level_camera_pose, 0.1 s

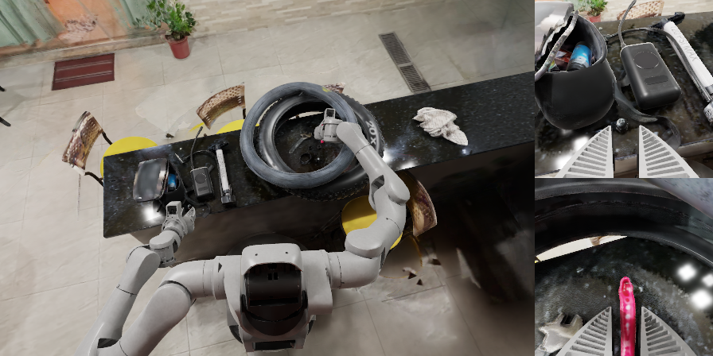R 260 1205 862, 7 83 55, 99 -1 -12, 30. L -330 1170 454, -3 74 67, 100 -1 5, 29. Camera 1231, 0 89 46, 100 1 0
R565801465507583555599499488030 L418792364497574567600499505029

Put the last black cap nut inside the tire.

R565801465507583556599500488031 L417794365497575567600499505029
